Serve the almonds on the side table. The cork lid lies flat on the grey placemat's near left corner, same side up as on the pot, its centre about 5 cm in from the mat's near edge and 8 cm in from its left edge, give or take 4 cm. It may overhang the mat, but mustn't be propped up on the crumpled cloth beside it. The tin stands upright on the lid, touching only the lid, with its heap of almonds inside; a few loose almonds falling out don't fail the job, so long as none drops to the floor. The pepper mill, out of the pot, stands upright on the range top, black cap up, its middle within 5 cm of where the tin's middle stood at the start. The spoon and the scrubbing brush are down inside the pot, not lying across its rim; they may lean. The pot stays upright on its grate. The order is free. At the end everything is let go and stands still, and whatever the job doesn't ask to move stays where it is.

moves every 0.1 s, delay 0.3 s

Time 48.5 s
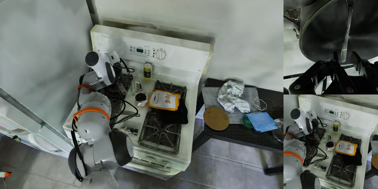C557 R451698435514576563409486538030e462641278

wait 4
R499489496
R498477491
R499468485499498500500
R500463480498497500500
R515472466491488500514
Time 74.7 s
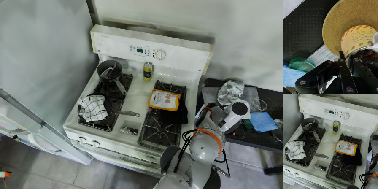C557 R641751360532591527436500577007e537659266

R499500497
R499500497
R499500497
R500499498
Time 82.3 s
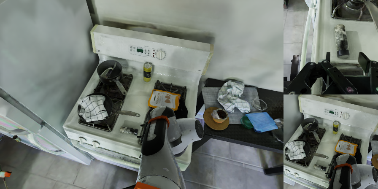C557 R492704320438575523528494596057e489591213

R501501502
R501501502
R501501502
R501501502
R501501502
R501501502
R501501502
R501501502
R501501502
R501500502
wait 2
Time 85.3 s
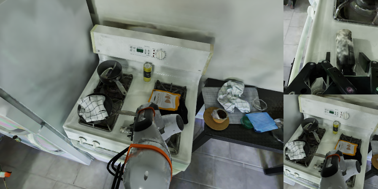C557 R477722328434574515519497598057e491595233

R502501499501499499460
R501501498501500500463
R501501498500500500463
R501501498500500500463
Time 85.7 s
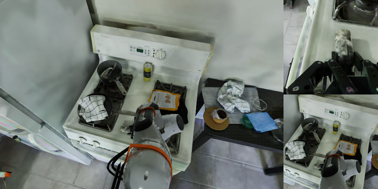C557 R478722328434574516518495598037e491595233

R501501498
R501501498
R501501498
R501501498
R501501498
R501501498
R501501498
R500501498
R500501498
R501489488
R503478478
R504460472502498499490
R504443469506496499490
R502422472511492498490
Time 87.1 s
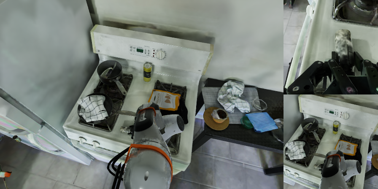C557 R478722327434574516519495598037e490594230

R501410474515489497490
R502410484520484495490
R504416493524481492490
R509431512530476488490
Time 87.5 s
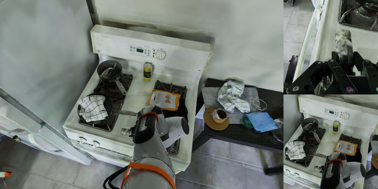C557 R481708321435574518513487598037e488592217

R513444528534472485490
R516454544537468483490
R519460555539466481490
R520463562541466480490
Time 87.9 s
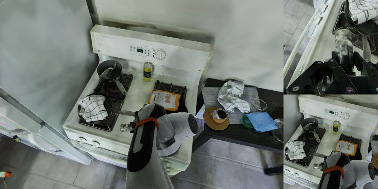C557 R483687323439574527490459590037e485590203

R519465567541466480490
R516473567540466478490
R512481567539466477490
R506496564538466473490
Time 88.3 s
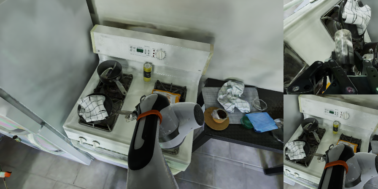C557 R490676336443573538452433557037e486590206

R502508561537467471490
R499516559536467469490
R497520557536468468490
R496520556536468467490
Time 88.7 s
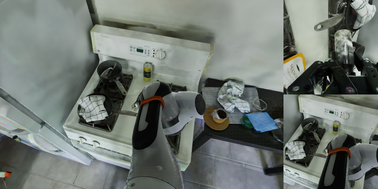C557 R494675352448571547423437510037e488591216

R495520556536468467490
R495524552531472471490
R495527548526477475490
R496535539518485484490
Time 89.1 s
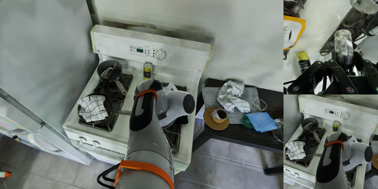C557 R495685365455569556411471465037e489593226

R496541533511491491490
R496540527506496496490
R496536524504498497490
R495526521504499498490
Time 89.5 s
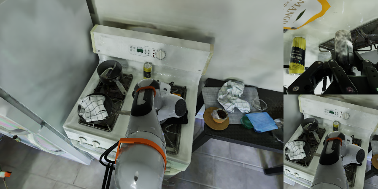C557 R495697373457566562416496446037e489597237

R495519519504499499490
R495506517504499500490
R496497516503499500490
R497490515503499500490
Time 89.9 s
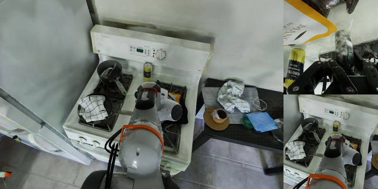C557 R495711375458567561417499445037e490601246

R497490513
R496490512
R496490512
R496492511
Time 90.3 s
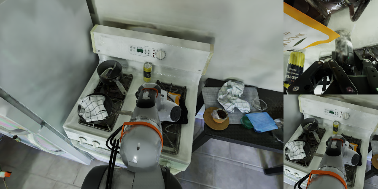C557 R495713376458566562417499444037e490602248

R497495507
R499498504
hold
hold
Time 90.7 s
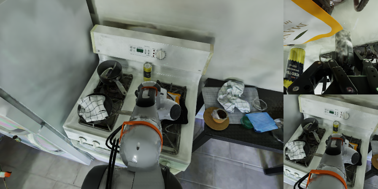C557 R494710378457565563417500444037e490603248

hold
hold
hold
hold
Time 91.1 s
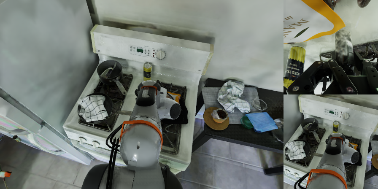C557 R494710379457565563417500444037e490603249

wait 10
R499502499
R499505499
R499507499
R500509499
R500509499
R500507499
R500505500500501500529
R500503500501501501529
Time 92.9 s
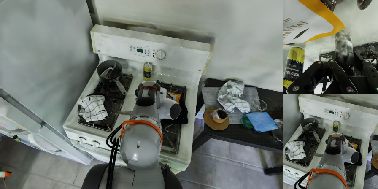C557 R494712379457565562418500443037e490603249

R500502500501501501529
R501502500501501501521
R501503499500501500512
R500503499
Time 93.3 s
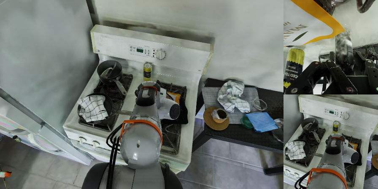C557 R493712379457565563418500443053e490603249

R500504499
R500503499
R501503499
R501502500
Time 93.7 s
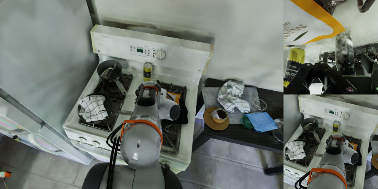C557 R493712379457565563417500444066e490603249

hold
hold
hold
hold
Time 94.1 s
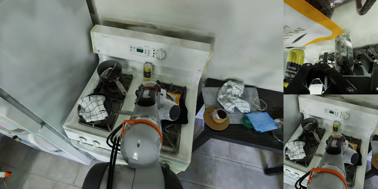C557 R493713379457565563417500444066e490603250

hold
R503496497
R505493494
R510484486
R514476478
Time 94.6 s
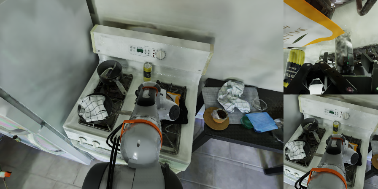C557 R494713379458565563417500444066e490603249

R518464468
R520455460
R521443453499499502511
R521434448498499503511
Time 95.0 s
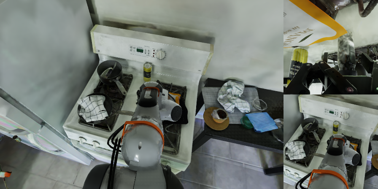C557 R498710376459565564417502445066e491601245

R521429444498499503516
R521428442498499503508
R512449454498499504507
R502471467497499504500
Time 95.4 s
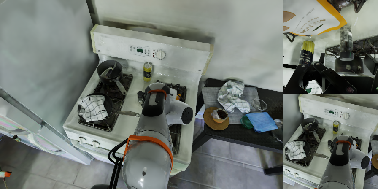C557 R507693367460565565417504445077e491595232

R495491478497499503500
R493502486496499503500
R494504490496499502500
R495502492496499502500
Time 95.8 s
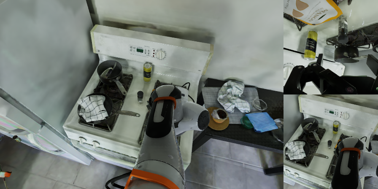C557 R511680358460563566417504445084e490592219

R496499495497499502500
R498497496
R499496498
R500496499
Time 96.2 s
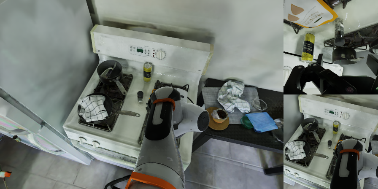C557 R510682356458565563417501444084e490592218

R499498500
hold
hold
hold
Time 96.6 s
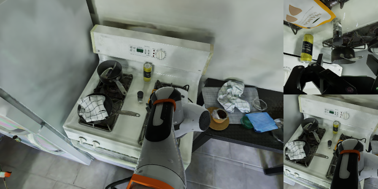C557 R510680355457565563417500444084e490591218

hold
hold
hold
hold
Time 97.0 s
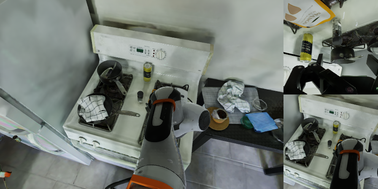C557 R509680355457565563417500444084e490591217

hold
hold
hold
hold
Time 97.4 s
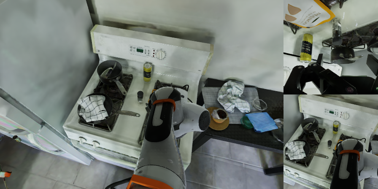C557 R509681355457565563417500444084e490591217

hold
hold
hold
hold
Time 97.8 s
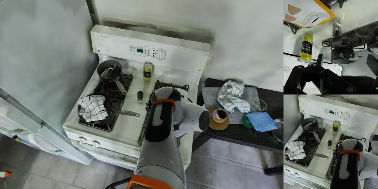C557 R509681355457565563417500444084e490591217

hold
hold
hold
hold
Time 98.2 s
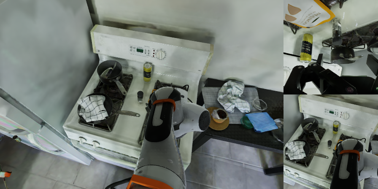C557 R509681355457565563417500444084e490591217

done
